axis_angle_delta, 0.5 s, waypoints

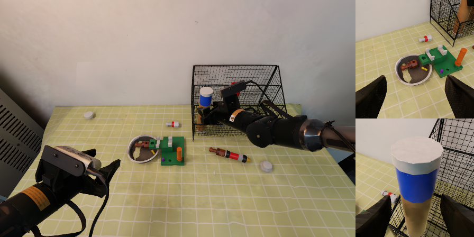R 414 -74 186, 80 43 -43, 48 -88 0, 59. L 203 217 209, 82 -30 -49, -37 -93 -6, 69. Camera 20 22 548, 69 2 -73, 1 -100 -2

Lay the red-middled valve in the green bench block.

right position: -5.3 -5.1 -1.0; rotation: 0.51 0.70 -0.50 38.6; gripper: 5.2
left rotation: 0.83 -0.32 -0.46 0.1; gripper: 6.9
